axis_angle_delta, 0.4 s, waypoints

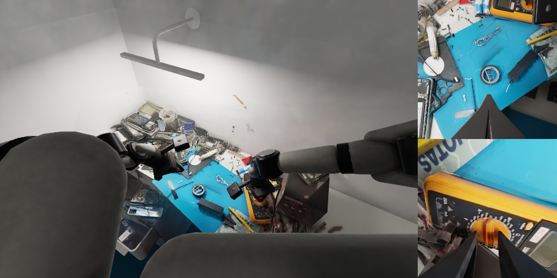R 391 -121 49, -13 -19 -97, 93 30 -19, 23. L 422 156 174, 19 -58 -79, -95 -31 0, 0. Base. Camera 65 61 680, 70 0 -71, 1 -100 0

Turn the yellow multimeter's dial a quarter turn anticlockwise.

right position: -0.1 0.1 -0.2; rotation: -0.36 0.85 0.40 0.8; gripper: 2.4
left position: 0.0 0.0 0.0; rotation: 0.02 1.00 0.03 0.6
base: 0.0 0.0 0.0
